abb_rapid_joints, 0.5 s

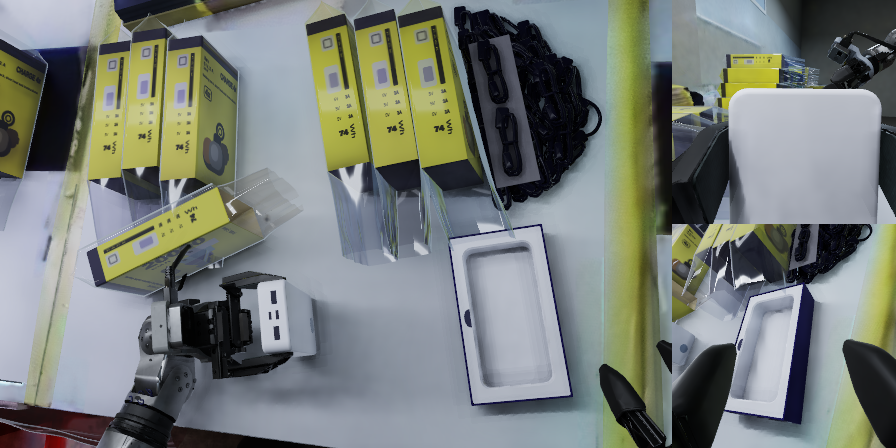R joints 61 -71 -30 -5 87 0 55, 161 -289 129, 75 55 -38, 33 -80 -51, 59. L joints -1 17 -8 11 -35 -29 -81, 177 33 119, 19 -92 33, -98 -20 0, 69. Camera 150 -196 717, 19 28 -94, 8 -96 -27
T_ROB_R: MoveAbsJ [60.6,-70.8,-29.5,-5.5,86.9,-0.3,55.4], vmax, fine, tool0;
T_ROB_R: g_MoveTo 59.4;
T_ROB_L: MoveAbsJ [-1.2,16.8,-7.6,11.1,-35.2,-28.9,-80.9], vmax, fine, tool0;
T_ROB_L: g_MoveTo 69.0;

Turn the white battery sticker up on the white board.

T_ROB_R: g_MoveTo 60.1;
T_ROB_L: MoveAbsJ [5.1,34.3,-4.0,16.9,-46.5,-34.0,-88.1], vmax, fine, tool0;
T_ROB_L: g_MoveTo 64.1;
